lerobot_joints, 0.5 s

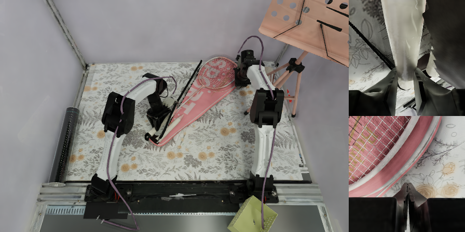R joints -2 144 126 -47 1 -2, 559 -317 26, 45 -1 -90, 1 -100 1, 0. L joints -25 136 110 -79 19 23, 313 116 23, -36 -19 -91, -63 -67 39, 24. Camera -175 -1 955, 51 3 -86, 1 -100 -3
{"right_j1.pos": -1.7, "right_j2.pos": 143.5, "right_j3.pos": 126.1, "right_j4.pos": -46.9, "right_j5.pos": 1.1, "right_j6.pos": -2.3, "right_grip.pos": 0, "left_j1.pos": -24.9, "left_j2.pos": 136.1, "left_j3.pos": 110.0, "left_j4.pos": -79.1, "left_j5.pos": 19.4, "left_j6.pos": 22.6, "left_grip.pos": 27}

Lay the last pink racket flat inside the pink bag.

{"right_j1.pos": -1.7, "right_j2.pos": 143.5, "right_j3.pos": 126.1, "right_j4.pos": -46.9, "right_j5.pos": 1.1, "right_j6.pos": -2.3, "right_grip.pos": 0, "left_j1.pos": -26.3, "left_j2.pos": 133.1, "left_j3.pos": 105.1, "left_j4.pos": -75.9, "left_j5.pos": 20.2, "left_j6.pos": 20.3, "left_grip.pos": 0}
